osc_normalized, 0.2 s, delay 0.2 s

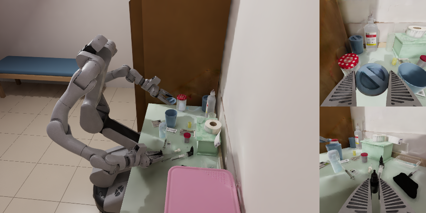R 391 -297 82, 69 62 -38, 67 -74 0, 20. L 412 216 141, 83 -4 -55, -5 -100 -1, 91. Camera 490 -1305 1122, -8 82 -56, 99 10 0

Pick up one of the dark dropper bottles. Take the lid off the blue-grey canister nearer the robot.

[-0.002, 0.002, -0.002, 0.000, 0.000, 0.000, 0.81, 0.004, -0.002, -0.178, -0.009, 0.023, 0.005, -0.34]
